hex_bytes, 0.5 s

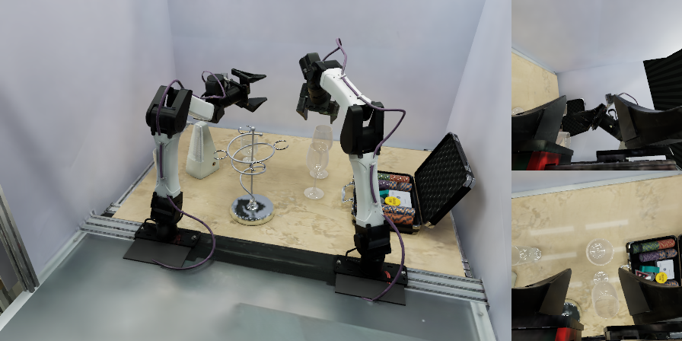R 219 605 1249, 24 74 63, 93 0 -36, 88. L 22 540 1357, 75 -12 65, -5 -99 -12, 87. Camera 859, 0 55 83, 100 0 0

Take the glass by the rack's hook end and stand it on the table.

7FE7FA802800800800000800800800800800800003
